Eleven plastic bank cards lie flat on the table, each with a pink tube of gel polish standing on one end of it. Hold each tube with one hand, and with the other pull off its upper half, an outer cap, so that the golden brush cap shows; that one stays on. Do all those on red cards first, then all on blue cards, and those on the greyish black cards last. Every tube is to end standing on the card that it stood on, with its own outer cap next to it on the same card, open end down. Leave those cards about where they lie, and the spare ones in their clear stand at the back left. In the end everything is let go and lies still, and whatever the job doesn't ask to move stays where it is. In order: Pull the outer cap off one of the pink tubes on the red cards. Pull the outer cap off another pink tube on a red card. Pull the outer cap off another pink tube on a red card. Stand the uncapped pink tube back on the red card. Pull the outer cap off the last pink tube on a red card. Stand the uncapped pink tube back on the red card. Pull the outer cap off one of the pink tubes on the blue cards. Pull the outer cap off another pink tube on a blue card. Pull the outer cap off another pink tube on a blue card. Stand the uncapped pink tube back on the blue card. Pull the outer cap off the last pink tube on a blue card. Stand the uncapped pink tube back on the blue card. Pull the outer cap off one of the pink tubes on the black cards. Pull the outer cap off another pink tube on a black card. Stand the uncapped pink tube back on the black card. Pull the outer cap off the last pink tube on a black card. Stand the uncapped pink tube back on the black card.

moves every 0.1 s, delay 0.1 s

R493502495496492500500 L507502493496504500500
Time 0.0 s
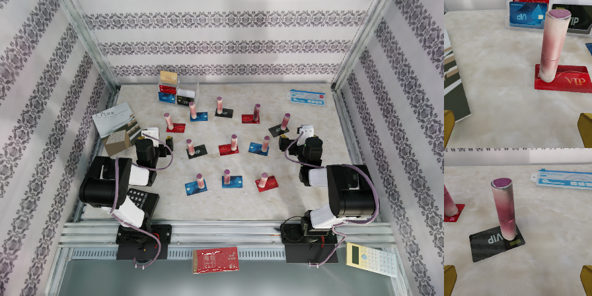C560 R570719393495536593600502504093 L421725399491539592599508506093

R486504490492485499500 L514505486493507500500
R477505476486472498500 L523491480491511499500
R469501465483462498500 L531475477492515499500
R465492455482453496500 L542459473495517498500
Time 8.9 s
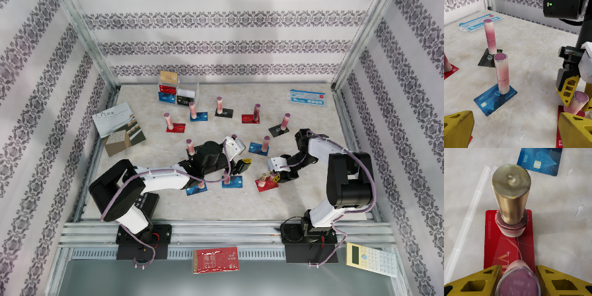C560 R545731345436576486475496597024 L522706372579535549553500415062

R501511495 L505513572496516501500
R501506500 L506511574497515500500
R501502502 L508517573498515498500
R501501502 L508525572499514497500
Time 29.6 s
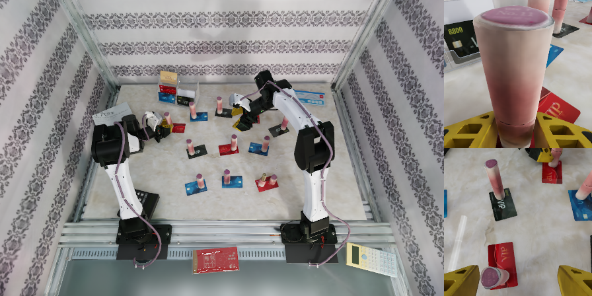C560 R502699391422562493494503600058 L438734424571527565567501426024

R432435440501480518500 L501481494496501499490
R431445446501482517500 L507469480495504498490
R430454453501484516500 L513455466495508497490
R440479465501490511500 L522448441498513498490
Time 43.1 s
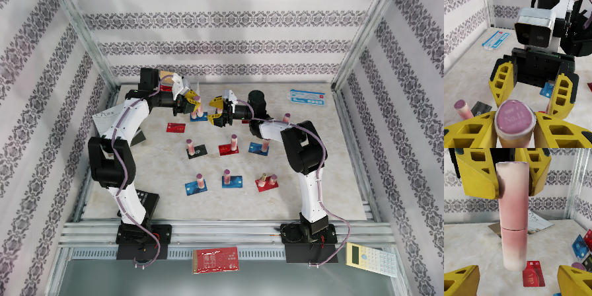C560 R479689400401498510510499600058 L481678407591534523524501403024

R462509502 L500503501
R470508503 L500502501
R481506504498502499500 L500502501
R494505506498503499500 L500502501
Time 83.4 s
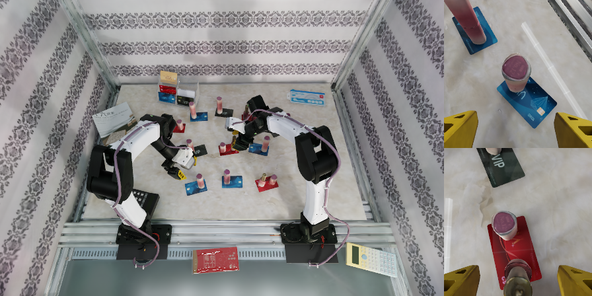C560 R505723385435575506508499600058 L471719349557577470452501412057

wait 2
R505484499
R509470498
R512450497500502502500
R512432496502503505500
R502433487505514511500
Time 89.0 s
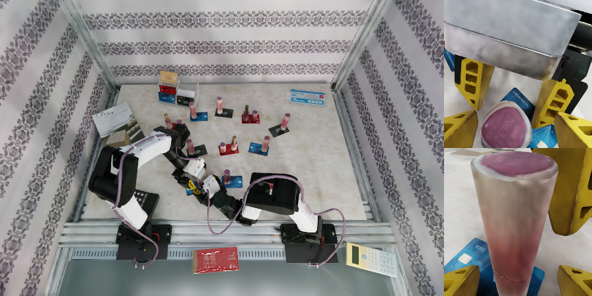C560 R471734344435527571573495568058 L479728343554578469451499413057

R495497498499496503500 L506494502502499497500
R495497498499496503500 L505494502502499497500
R496497498500497503460 L503495502501500497460
R497498498500498502460 L501497501500500498460
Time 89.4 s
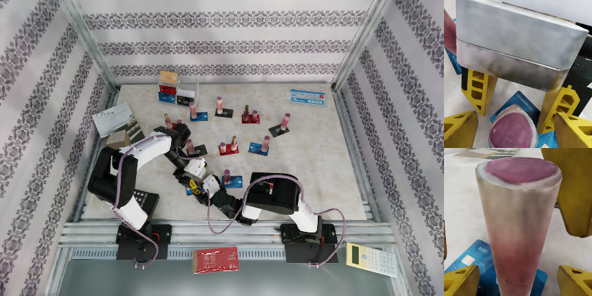C560 R470733344433526570572497570049 L480727343556577470451501413048

R499499499500499501461 L500499500500500499461
R500500499500500500477 L500500501500500500477
R500500499500500500478 L500500500500500500477
R500500500500500500478 L500500500500500500477
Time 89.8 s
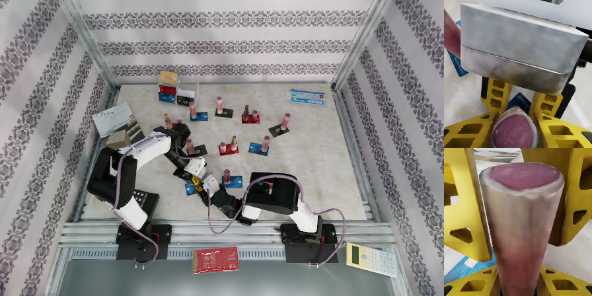C560 R470733344432525569571498570024 L481726343556577470452502413024

R505510498499500496490 L501497502501500499490
R511520496498500491490 L503494504
R518532494496499487490 L505488506502500497490
R525543492495499482490 L508483509503500495490
R530552490494499479490 L509479508503500494490
R534560489493499475490 L509478508504500493490
R523540492495499482490 L503466506504500497490
R512519495497499490490 L497453505504500502490
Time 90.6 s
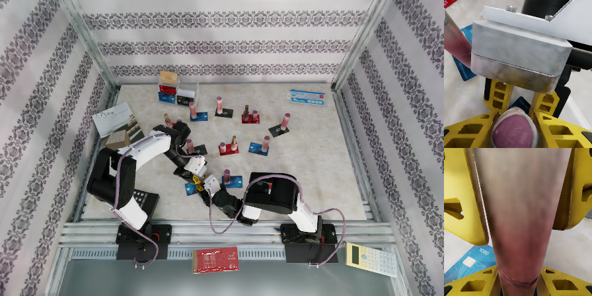C560 R471733344432524569571498570024 L482723344558576470452502412024

R504508497499499495490 L493444501502501505490
R497499499500500499490 L491443498501501506490
R497499499 L489459496499499507490
R497500499 L485476490495497509490
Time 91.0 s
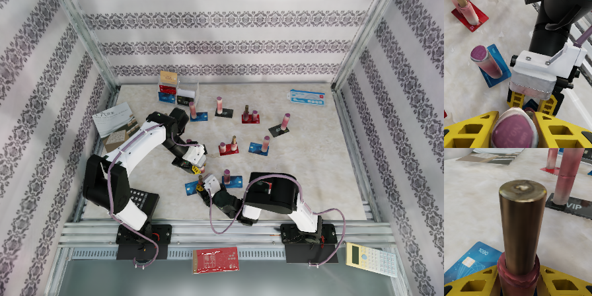C560 R470733344432524569571498570024 L483705347560576474452508413024

R498501499499500498535 L479497493495488509490
R499502498499500498535 L475508501498479507490
R500502498499500498528 L468520505501469506490
R500503498 L465530509503463505490
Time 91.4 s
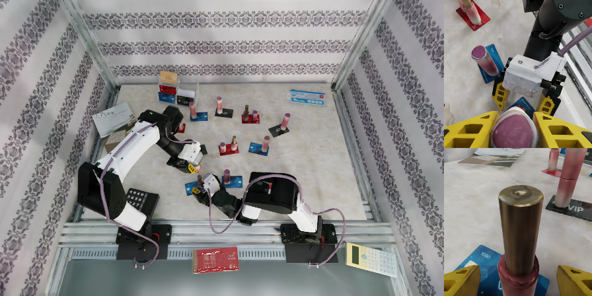C560 R470732344432523569571499570057 L479702345561576478462503407024

R511507492498501494500 L468540515505461504490
R522511485497501491500 L470546520506460503490
R539504478497506490500 L486551520506468502490
R553495475498512491500 L499552520507475501490
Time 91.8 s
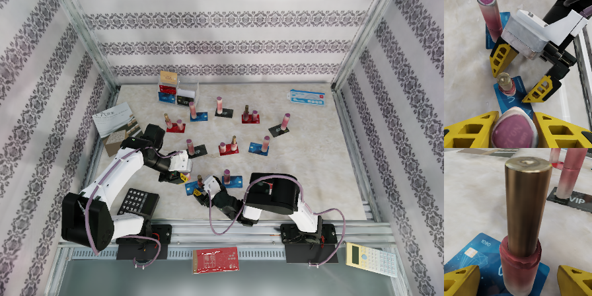C560 R472735341432529568570496571057 L468714344564577500498502400024

R558480480501528494500 L503551517506486502490
R560473486504542495500 L502550512505494503490
R560476491505546497500 L498536511504497504490
R562479495506545498500 L496527507502498505490
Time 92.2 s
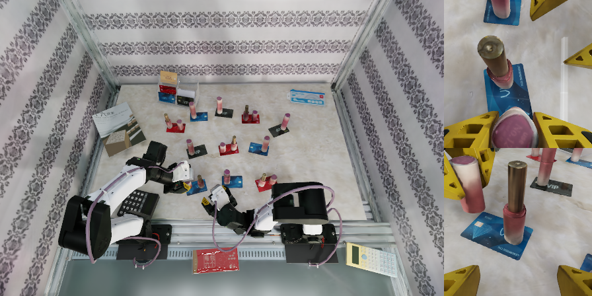C560 R482728331446532578581494559057 L468730343564576506510500400024

R565487501508540497500 L498514506503499503490
R566492502510535495500 L500508505502499501490
R556487504511530498500 L499507504
R546483505512527501500 L499507503
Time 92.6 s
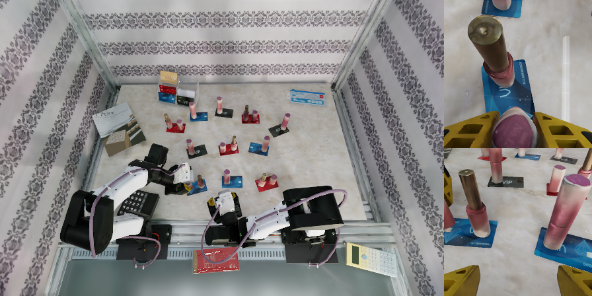C560 R492724329473533591596497529057 L468733343564576507510501401024

R530496518511519499500 L499507502
R518507530509511498500 L499507502
R514507531508506497500 L499513502
R511504528508505497500 L499519502
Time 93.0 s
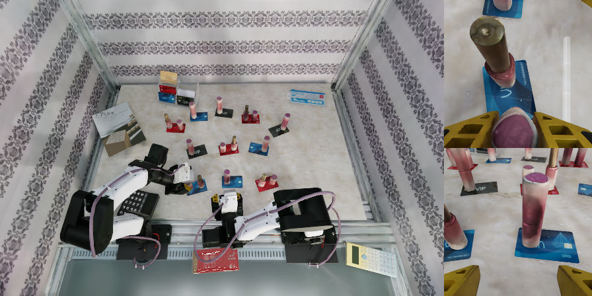C560 R497724333488531594599501512057 L468733343564576508510501401024

R506499515507502497500 L499518502
R507498508507501496500 L499511503
R511500505507502494500 L500505505
R513500505506502493500 L499504504
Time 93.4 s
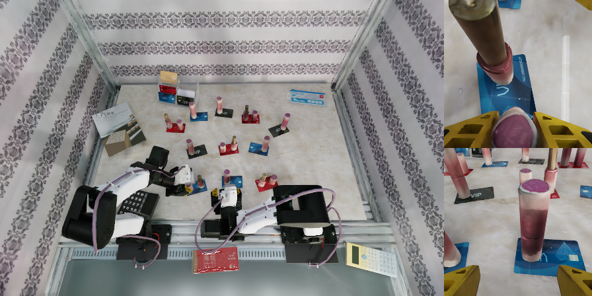C560 R496725337489530595599504511057 L468737343564576507510500401024

R514500505506502493500 L499505503
R514499505506502493500 L499505502
R513500505506502494500 L499505502
R510499504505502495500 L498504501
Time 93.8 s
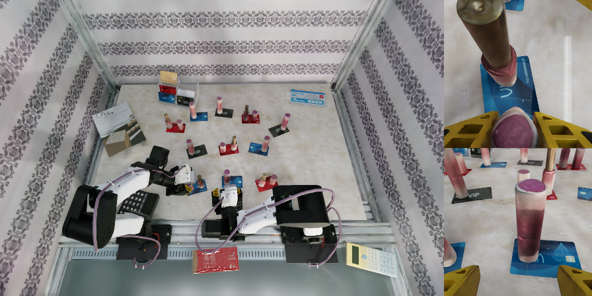C560 R497725337490528595599501510057 L468737344565576508510501401024

R506499502503501497500 L498503501
R503499501 L498502500
R502500500 L498502500
L498502500
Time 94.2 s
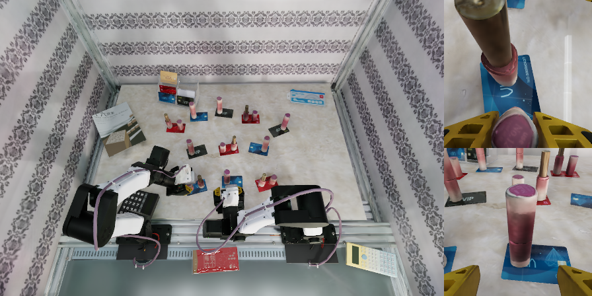C560 R499725338492525596600499509057 L468738344564577508511501401024

hold
hold
hold
R496504504499499501500 L500500500500500500535
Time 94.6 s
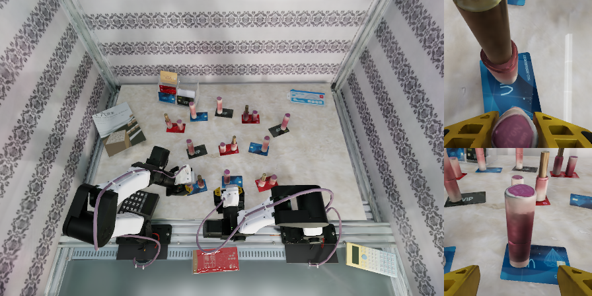C560 R499725338492525597600499509057 L468738344563577508511501401024

R491507508498498501500 L500500500500500500535
R488511518499497503500 L500500500500500500528
R482512525499496505500
R484515526498496505500 L497490498
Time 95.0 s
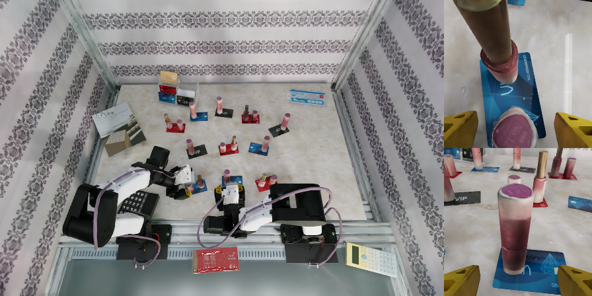C560 R500727342494524597600494508057 L468738344563577508511501401057

R483513524498496506500 L495480495499501500500
R485508516498496506500 L491463491497501500500
R488505510498497506500 L488447489496502500500
R488502503498497506500 L499432494496506500500
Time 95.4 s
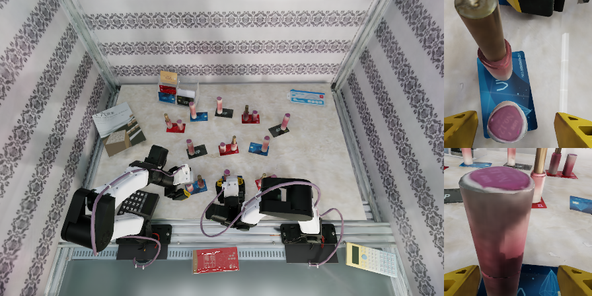C560 R501732350496523597599492506057 L466734343562578507512500401057

R488501500498497506500 L510427494493510501500
R489502499498497506500 L523423498493512500500
R489502499497497506500 L529425501493513501500
R489502499497497506500 L532428502492513501500
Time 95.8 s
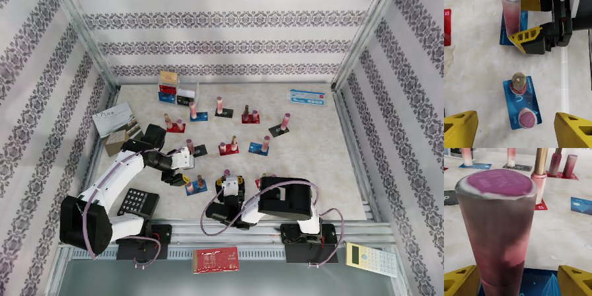C560 R501732351496523597600492506057 L471710348563578504504502400057

R489502499497497506500 L533429502492513501500
R490501499498497505460 L535433502493512500500
R492501499498498504460 L536436501493511500500
R494500500499498503462 L538450502495509501500
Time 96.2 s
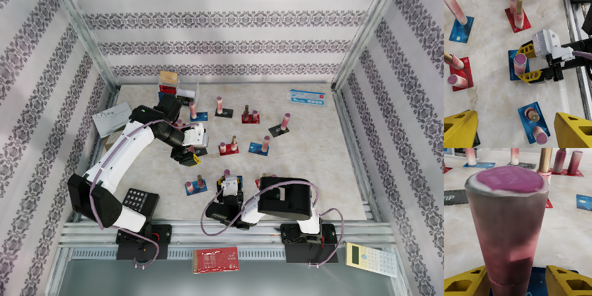C560 R499732351494524597600496508032 L484687355563578496490502400057

R497500500499499501477 L539461504497507502500
R497500500500499501478 L540486500498504501500
R499500500500500500478 L540504499499501499500
R499490500500499498490 L527511494498500500500
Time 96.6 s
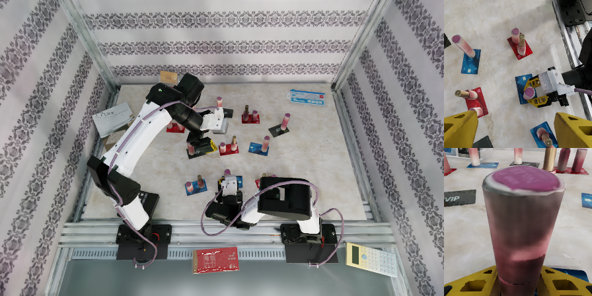C560 R498732351492525597600498509024 L500676357563577490481503402057

R499479500499499496490 L518509495499500499500
R496464499497492495490 L509504499
R494449498496486494490 L504502501
R489436497498467497490 L502499501
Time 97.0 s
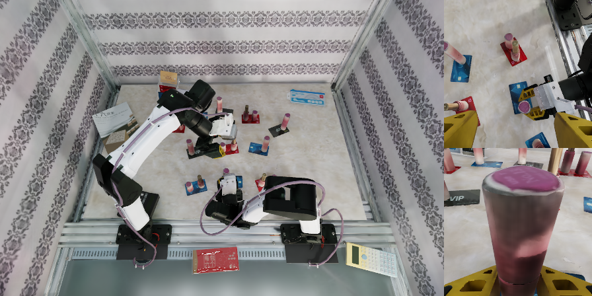C560 R497728350488527595599496513024 L505680354562577488480501402057

R488437495500449498490 L502498500
R495455490500439496490 L501498500
R492465483499434497490 L501498500
R490461477502434501490 L501498500
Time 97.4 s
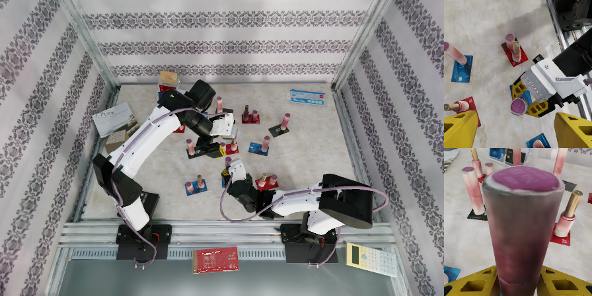C560 R499712352454533582587497549024 L505680355563577488480501402057

R489456472503435504490 L501498500
R496458467504439505490
R501459463504442505490
R503460469504452506490
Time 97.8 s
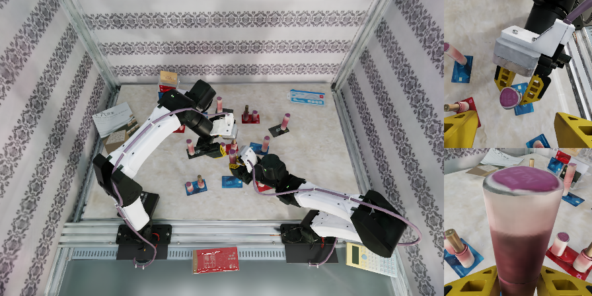C560 R503702352420532551554500584024 L505680355563577488480501402057

R504463475503461507490
R503475484503475505490
R503484493503486504490
R500490495502492503490
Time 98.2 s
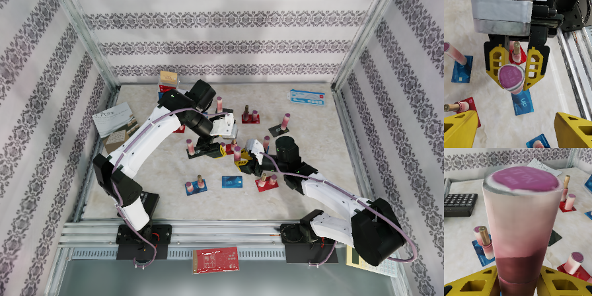C560 R506695349407528526527500596024 L505680355563577488480501402057

R499489495502494502490
R498487495503495503490
R498487495503496503490
R498487496503497503490
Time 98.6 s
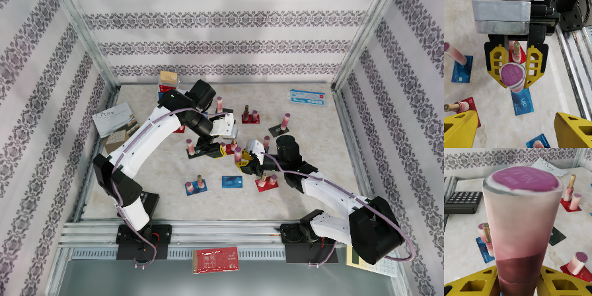C560 R506696349407528524525500597024 L505680355563577488480501402057

R498487497503497502490
R498487497503497502490
R498488498502498502490
R499491498
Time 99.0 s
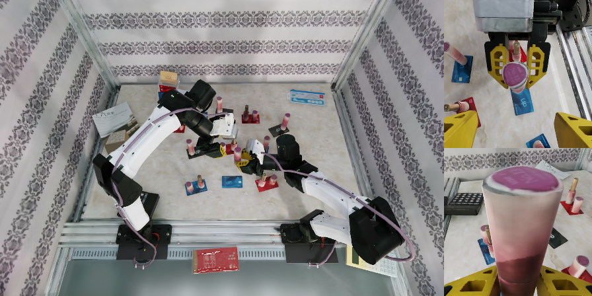C560 R506694348406526522523500597024 L505680355563577488480501402057

R500496498
hold
hold
hold
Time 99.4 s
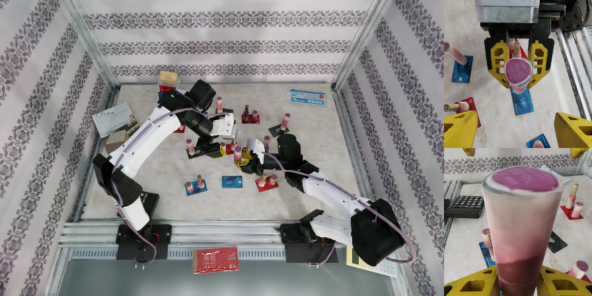C560 R506693348406525522522499598024 L505680355563577488480501402057

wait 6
L506506499499500501500
L513513498
L523520495
L530528495
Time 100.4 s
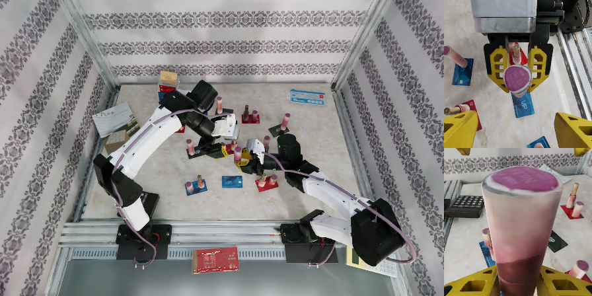C560 R506693348406525522522499598024 L508679354563577489479503402057

L525527497498498502500
L518521501498497501500
L510517505498497501500
L504517505497497502500
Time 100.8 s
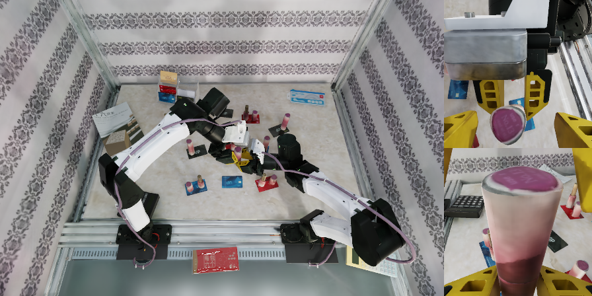C560 R506693348406525522522499598024 L515682351564576489478504402057

L502517503497498503500
L501517502497499503500
L501517502497499503500
L500517501497499503500
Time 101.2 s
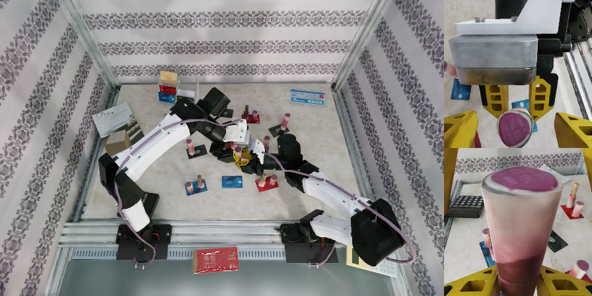C560 R506693348406525522522499598024 L516682352565576490480505402057

L500515501497500503460
L500510501498500502460
L501505501499500501461
L500502500500500500476
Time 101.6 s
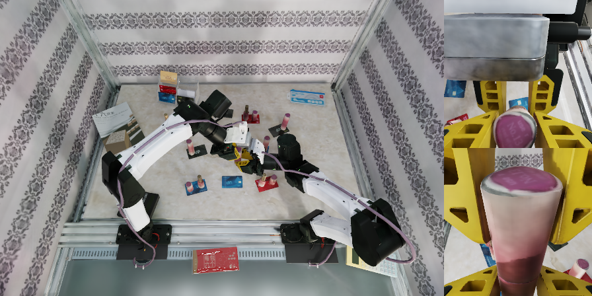C560 R506693348406526522522500597024 L516686352563577489480502402024

L500502500500500500477
L500501500500500500477
R501506500499500499490 L501491499501501497490
R503516498496501497490 L502482498503501495490
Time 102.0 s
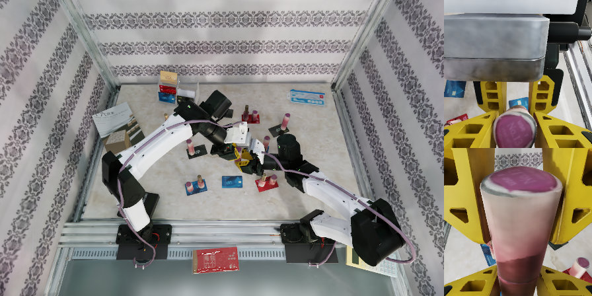C560 R506693348406526522523500597024 L516686352563577489480502402024

R504523496494501496490 L504470497504502491490
R505531494491501494490 L505458495506503487490
R506534493489501493490 L506450495507503485490
R506538492488501492490 L507443494508503484490
R506538492488501492490 L506442493507504485490
R507538492487501492490 L505443492505504486490
R507538492487501492490 L505445491503504488490
R506534491489501493490 L503453491501504491490
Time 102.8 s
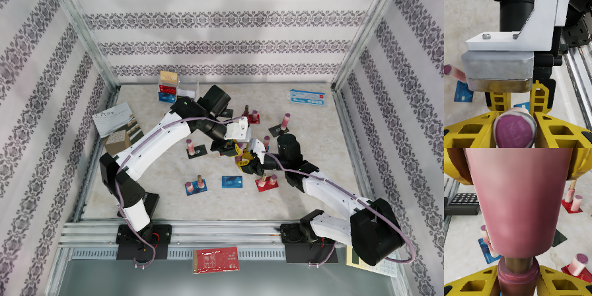C560 R507694349407528523524501597024 L517679353566574491480506402024

R507526498493507495490 L492456491502505491490
R508519505496514497490 L481466490501506493490
R517523518495527491490 L471497493496510499490
R525523529496538487490 L466516497494514501490
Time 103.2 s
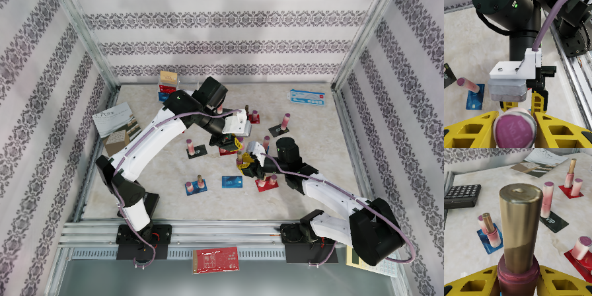C560 R508700348410533527531506595024 L517670353570571492479510403024

R530515535496552486490 L468536501495519502490
R533512535494563486490 L473555502495524504490
R525506521499565498490 L483564503496526505490
R520498513506566508490 L489562503498526503490
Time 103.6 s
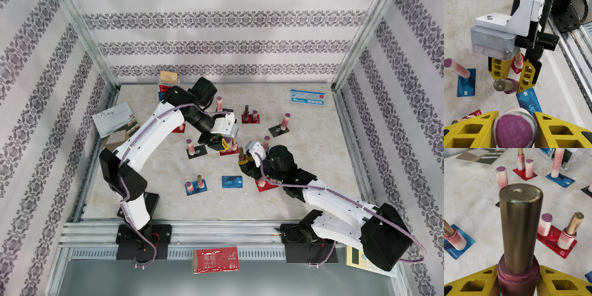C560 R511704354431544558566503575024 L508683357564574481466505406024

R518495503516563519490 L497550499501523501490
R519499496523561525490 L502540497503520500490
R515517494522556520490 L502524497502513499490
R508525494519552516490 L500515498500507500490
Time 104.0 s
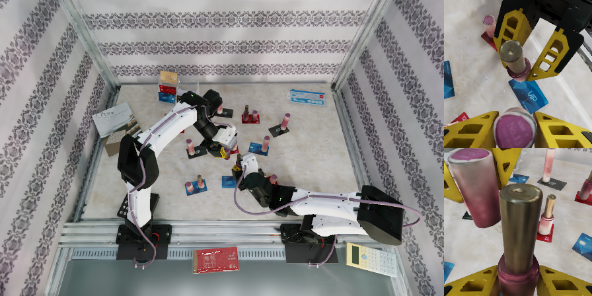C560 R508708351462535586591501540024 L507702358556577468448502414024

R501530500513537514490 L499506496499504500490
R494527505509523514490 L498502495499503500490
R507527505506512505490 L498500494499503500490
R516529501503507495490 L498499493498503501490
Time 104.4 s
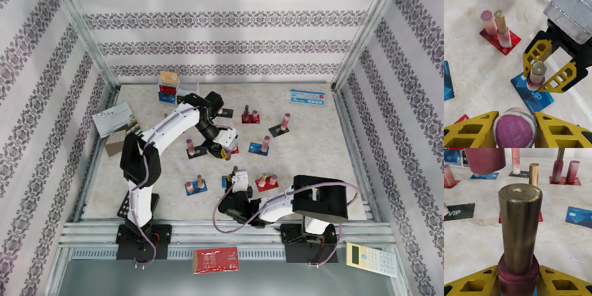C560 R505723350486527595599502514024 L507705359555577468446503416024

R517516501503505495490 L498499493498503501490
R517508501504505495490 L498498493498503500490
R515504502504505496490 L497498494
R514503502504505497490 L497497495
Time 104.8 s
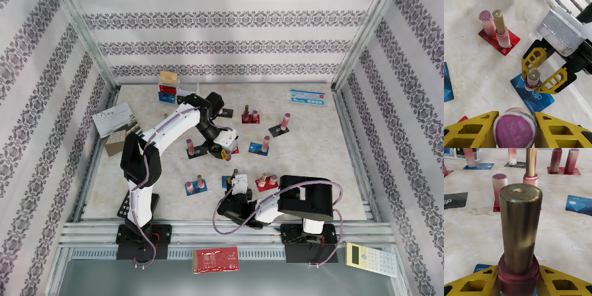C560 R506728350488528595599501512024 L508706359555577467445504417024

R515503502504504496490 L497497495
R514503502504504496490 L498497497
R513508501504504496490 L500497499
R508512501503503497490 L501497500
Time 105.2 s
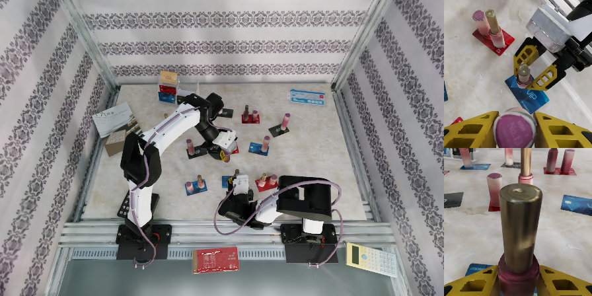C560 R508729350490527596599499511024 L506706357553577465444502417024

R505510501 L501497501
R503504501 L502497502
L502498502
L501498501
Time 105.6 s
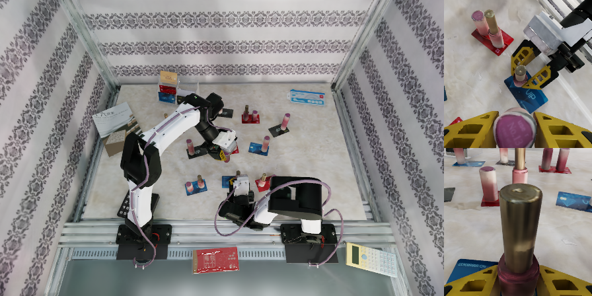C560 R509732350492525596600497509024 L506705357553577465444502417024

R502500500
R503500500
R502501500
hold
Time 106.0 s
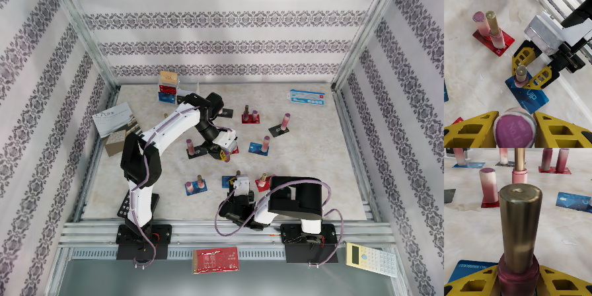C560 R509732350492525597600498509024 L507705357553577465444502417024

hold
hold
R500500500500500500540
R500500500500500500540
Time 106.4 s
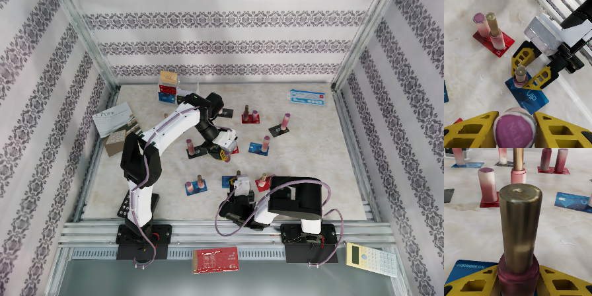C560 R509732350493525597600498508028 L507705357554577465444502417024

R500500500500500500532
hold
hold
hold
